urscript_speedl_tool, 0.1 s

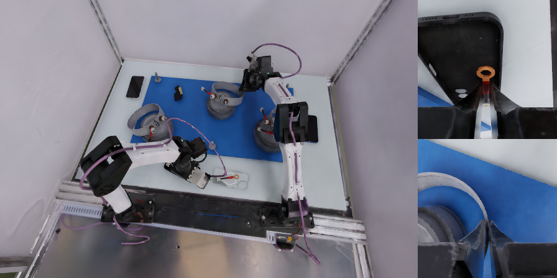R 152 877 746, -43 69 59, 90 33 26, 5. L -139 915 334, -2 100 -1, -53 -2 -85, 8. Camera 937, -1 88 47, 100 1 0

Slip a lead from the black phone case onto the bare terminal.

speedl(in_tool([0.000, 0.000, 0.000, 0.00, 0.00, 0.00]), a=5) # right
rq_move(255) # right
speedl(in_tool([0.007, -0.039, -0.051, 0.44, -0.12, -0.23]), a=5) # left
rq_move(255) # left
